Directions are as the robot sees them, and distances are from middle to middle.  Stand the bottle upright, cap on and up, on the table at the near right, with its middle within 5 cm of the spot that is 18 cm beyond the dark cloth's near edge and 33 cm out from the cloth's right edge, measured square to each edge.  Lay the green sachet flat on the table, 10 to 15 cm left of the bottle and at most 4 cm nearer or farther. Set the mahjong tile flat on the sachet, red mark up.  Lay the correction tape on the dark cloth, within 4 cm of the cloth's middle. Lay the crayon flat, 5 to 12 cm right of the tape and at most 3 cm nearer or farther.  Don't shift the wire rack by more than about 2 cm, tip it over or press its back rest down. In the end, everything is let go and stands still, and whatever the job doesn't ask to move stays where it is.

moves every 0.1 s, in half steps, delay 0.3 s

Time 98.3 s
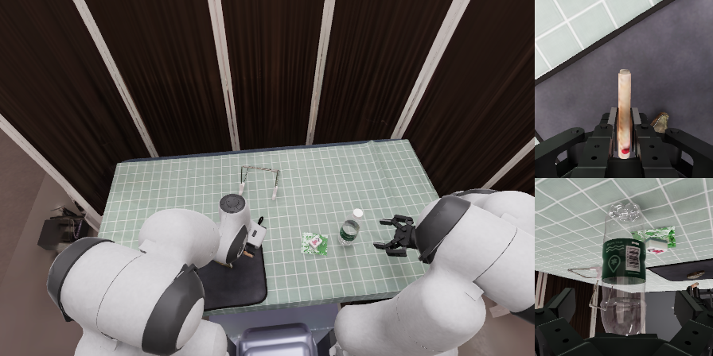C556 R590743358421550536459500409085e584615290 L475761349498600501461500408010e451612278

L513548501
L509544504
L507542504
L504542507
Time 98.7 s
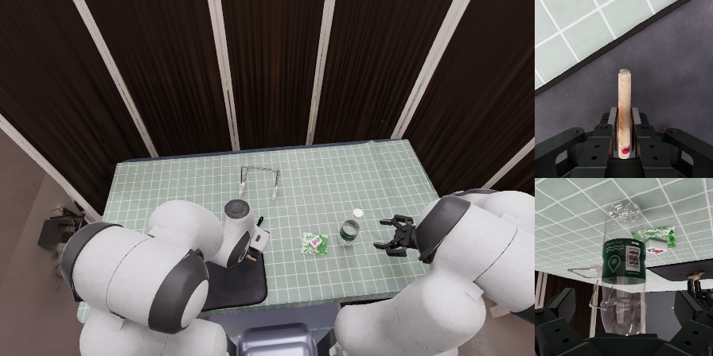C556 R590743358421550536459500409085e584615290 L477766348498600501460500408010e451613284

L504542507
L505536509
L506530509
L508526508
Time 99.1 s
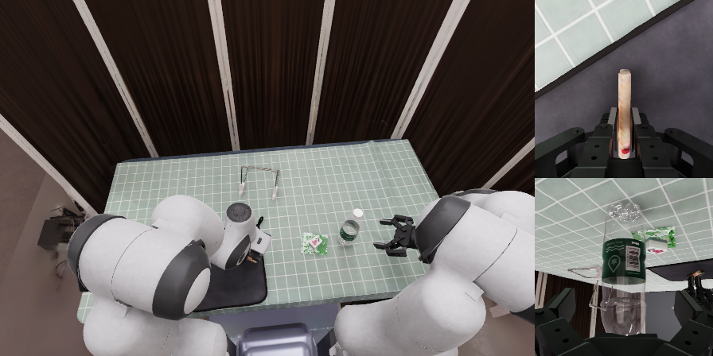C556 R590743358421550536459500409085e584615290 L477769347498600501460500409010e451614288

L508522508
L508520508
L506520509
L506520507
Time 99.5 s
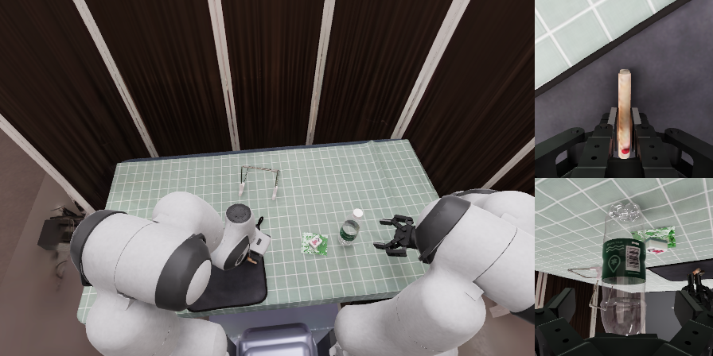C556 R590743358421550536459500409085e584615290 L477770347498600500460499408010e451615290

L503518503
L502514501
L502506499
hold
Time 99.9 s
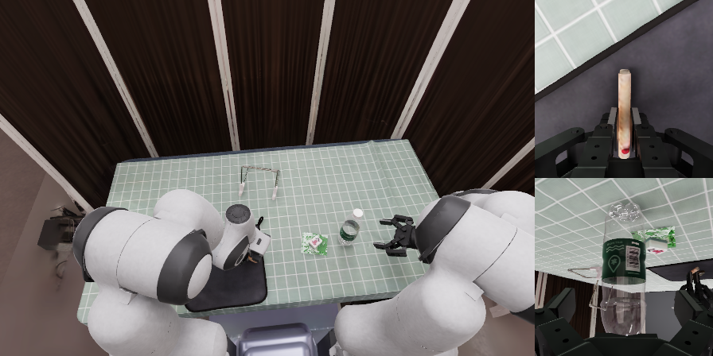C556 R590743358421550536459500409085e584615290 L477772348500600501460501408010e451615293

L500494500
L499494498
L499494498
L499494498
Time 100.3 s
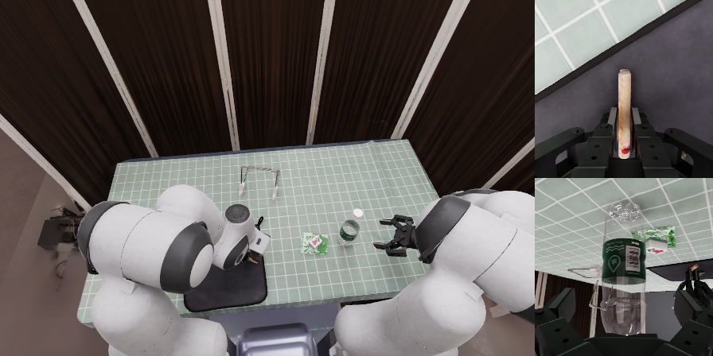C556 R590743358421550536459500409085e584615290 L478774348500600500460500409010e451616296

L499494498
L499494498
L499494498
L498494499
L498494499
L496494499
L496494499
L496494499
L497496497
L496498495
L496500493
L496500493
L496500495498500501524
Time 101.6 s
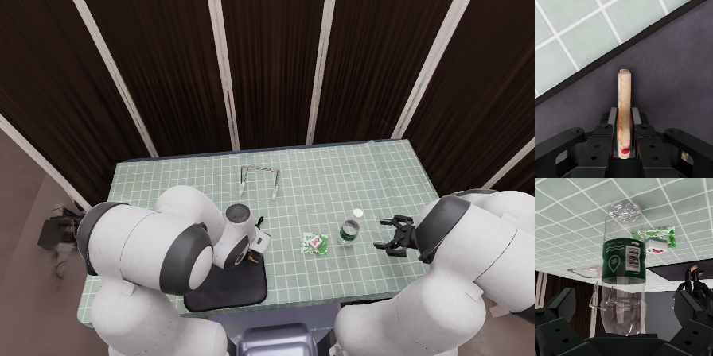C556 R590743358421550536459500409085e584615290 L478773349500600501460501409010e451616295

L499500498498500501524
L500500500498500501524
L501500502500500500515
hold
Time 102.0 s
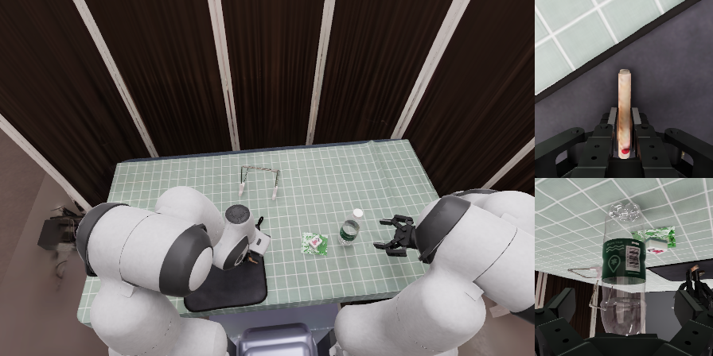C556 R590743358421550536459500409085e584615290 L478773348500600500460500409019e451616294

hold
hold
hold
hold
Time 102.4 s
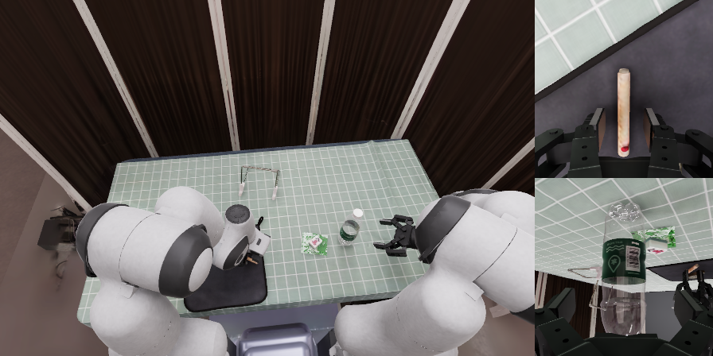C556 R590743358421550536459500409085e584615290 L478773348500600500459500409034e451615293

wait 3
L501484502
L501470502
L501434502500500500540
L498406501501502502540
L498382501501504502540
L498370501502504501538
L501386498504504499525
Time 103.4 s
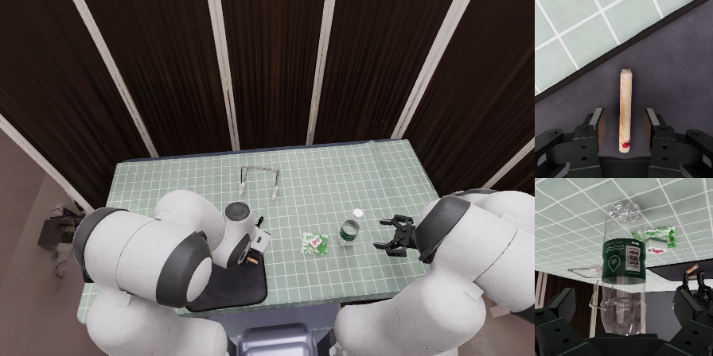C556 R590743358421550536459500409085e584615290 L478768348500600499461499408047e451614286

L505410495504504499513
L506448492
L506478490499504496500
L508498490496504495500
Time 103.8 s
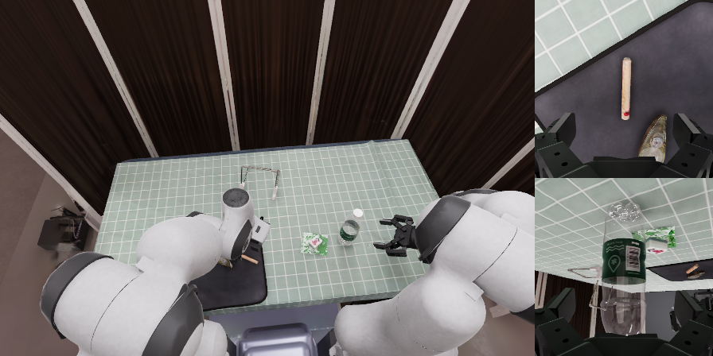C556 R590743358421550536459500409085e584615290 L477750350498600501461500408085e451612267

L508508490495504495500
L506508490495504495500
L506508490496504495500
L506508492496504495500
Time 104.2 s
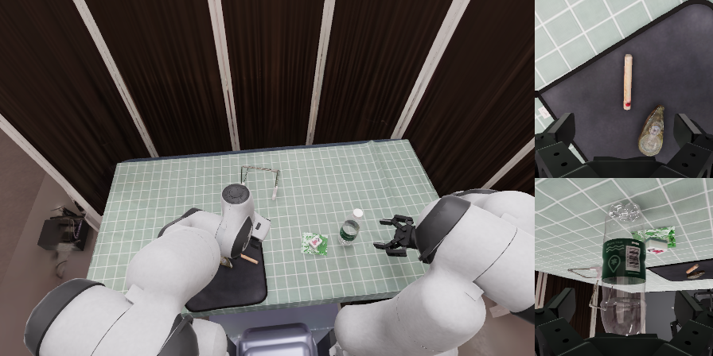C556 R590743358421550536459500409085e584615290 L477747349497600502461501408085e451612260

L505506495
L504506499
L502504501
L503504503
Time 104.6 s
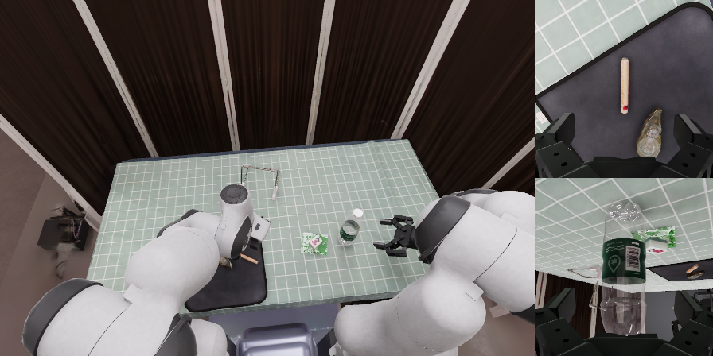C556 R590743358421550536459500409085e584615290 L477747348499600500459500409085e450612260

L503504503
L503504503
L503504503
L503502503
L503502503
L504500505
L502500506
